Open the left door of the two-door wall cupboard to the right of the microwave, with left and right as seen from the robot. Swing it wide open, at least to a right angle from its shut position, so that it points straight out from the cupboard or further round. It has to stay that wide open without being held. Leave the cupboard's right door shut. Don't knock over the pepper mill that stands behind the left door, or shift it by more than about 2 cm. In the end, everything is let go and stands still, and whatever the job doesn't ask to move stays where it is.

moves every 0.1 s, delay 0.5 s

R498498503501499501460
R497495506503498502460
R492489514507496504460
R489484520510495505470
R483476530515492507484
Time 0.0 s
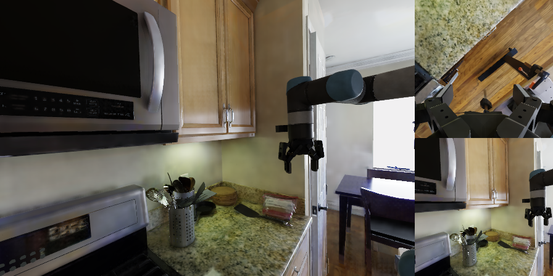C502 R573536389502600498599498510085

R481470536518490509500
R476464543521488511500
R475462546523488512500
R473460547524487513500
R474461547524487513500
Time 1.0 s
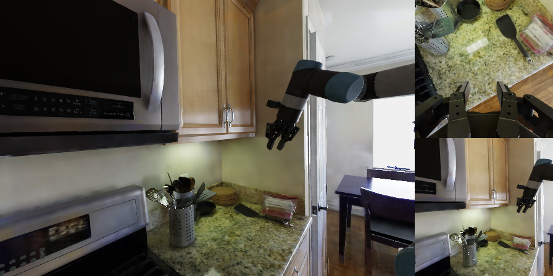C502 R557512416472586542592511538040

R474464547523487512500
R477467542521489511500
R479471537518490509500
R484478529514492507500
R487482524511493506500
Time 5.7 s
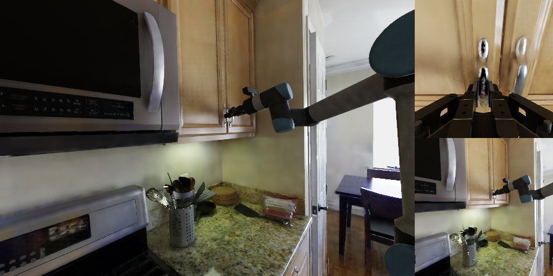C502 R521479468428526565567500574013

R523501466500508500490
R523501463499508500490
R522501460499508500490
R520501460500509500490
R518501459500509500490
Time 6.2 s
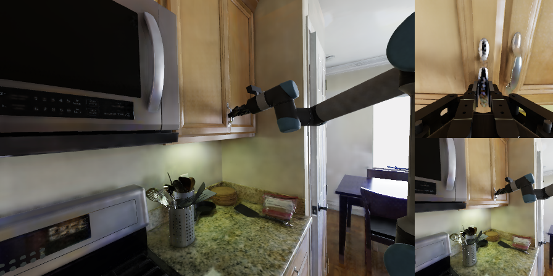C502 R526479462432526568571500571013

R516501458500509500490
R513501459499508500490
R511501462500508500490
R507501469500506500490
R505501474500505500490
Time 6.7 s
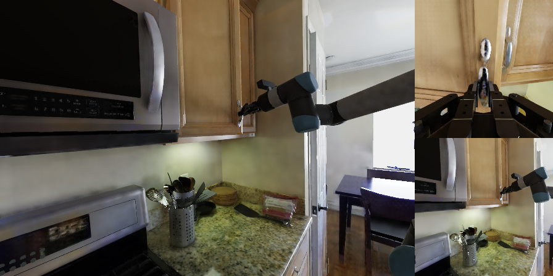C502 R537479443442526577580500560013

R503501483499503500490
R502501488
R501501495
R501501497
hold
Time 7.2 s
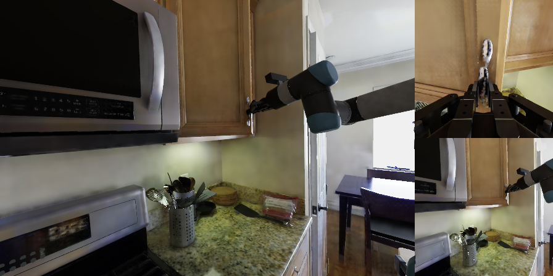C502 R541479427451526583586500551013

hold
hold
R502501498500500500514
R503501496500499500514
R506501494500494500538
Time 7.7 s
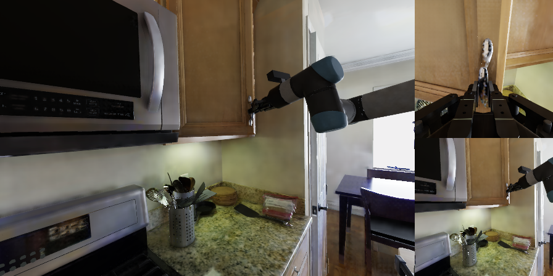C502 R542479424452527584587501550013

R508501493500489500531
R510501496500483500540
R510500499500481500540
R508500506500477500539
R505500509501474500528
R498500514501474500516
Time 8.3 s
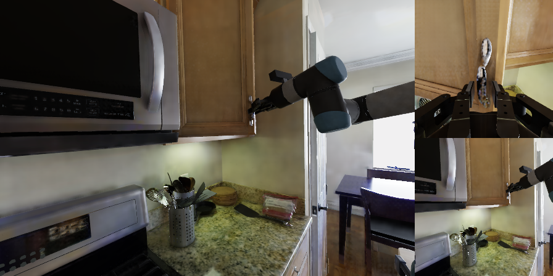C502 R543479423447527580583501555035

R493499516501475500505
R487499516500479500500
R485499514500481500500
R486499509500488500485
R489499506500492500485
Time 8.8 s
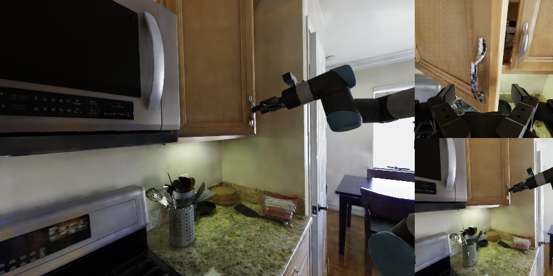C502 R546479425421526556558500582085

R494499501500497500473
R497499499501498500486
R500499496501500500488
R501499495
R502499491500502500500
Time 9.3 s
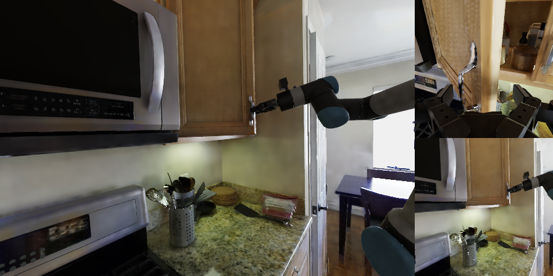C502 R540480430410527535536501593078

R503499488500503500500
R504500480500504500500
R504500475500505500500
R503500467500506500500
R503500462500508500500
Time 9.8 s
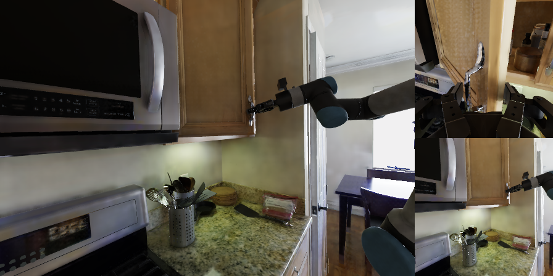C502 R540479429409526533535500594058

R501500454500509500500
R499500450500510500500
R495500447500510500500
R492500447500510500500
R488500447500510500500
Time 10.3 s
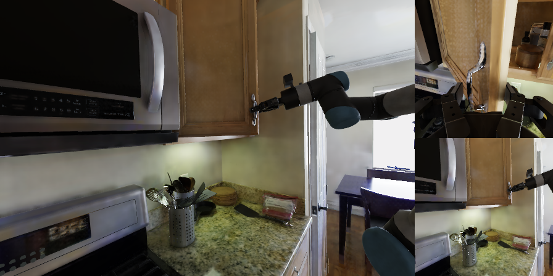C502 R541479417413527541543501590058

R486500447500510500500
R482500449500510500500
R480500450500510500500
R476500454500510500500
R475499455500510501500
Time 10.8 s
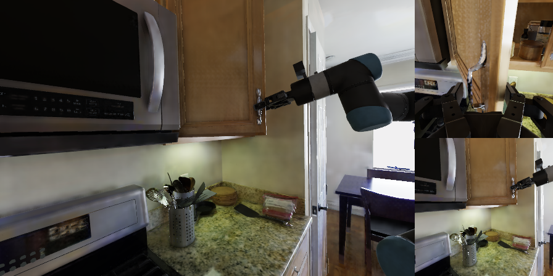C502 R540479396420527553555500583058

R474499461500509501500
R474498464500508501500
R475498470500507500500
R476498473500507500500
R479499478500506500500
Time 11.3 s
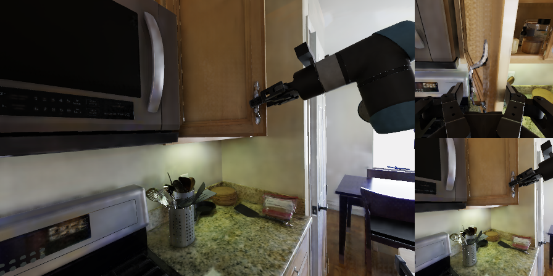C502 R531480374430527566568500573058

R480499481500505500500
R484499485500504500500
R486499488500504501500
R490499492
R492499494
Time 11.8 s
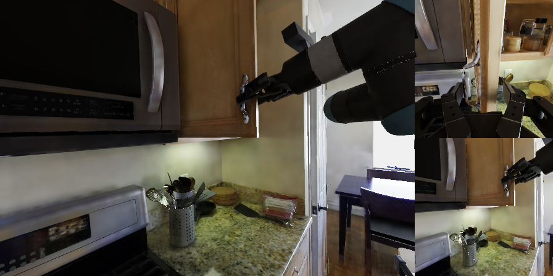C502 R519480358439527575577500563058

R496498497
R498498499
hold
hold
R503499496500501500528
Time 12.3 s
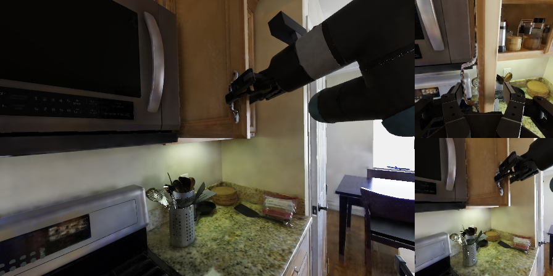C502 R513480353443527577580500559058

R505499492500501500528
R513499482500500500527
R519498475500500500516
R524499469
R524500469
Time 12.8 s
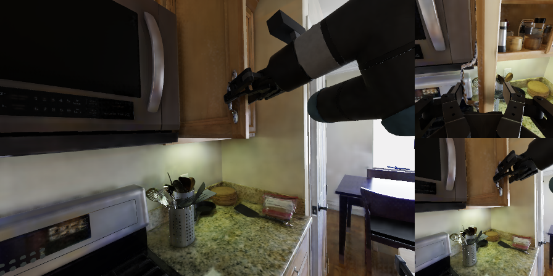C502 R513480352443527578581500559058

R518500476
R513500484
R506500493
R503500497
hold
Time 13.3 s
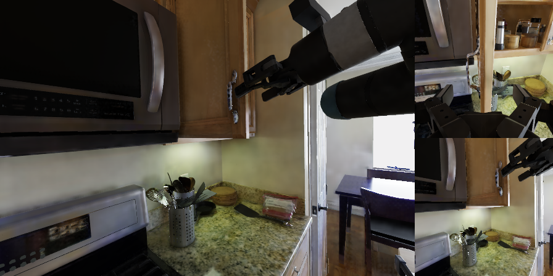C502 R521479342443527578581500559085

hold
hold
hold
hold
hold
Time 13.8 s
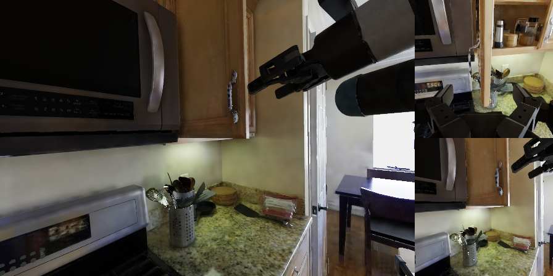C502 R524479337443527578581500559085

hold
hold
hold
hold
hold
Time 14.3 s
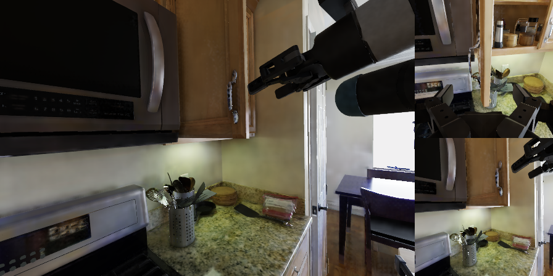C502 R524479337443527578581500559085

hold
hold
hold
hold
hold
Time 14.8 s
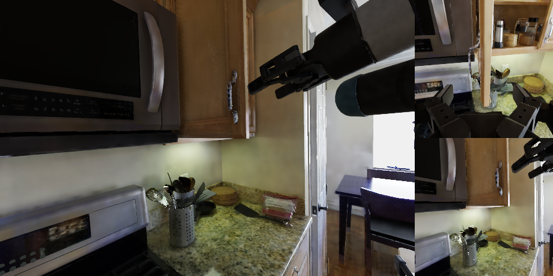C502 R524479337443527578581500559085

done
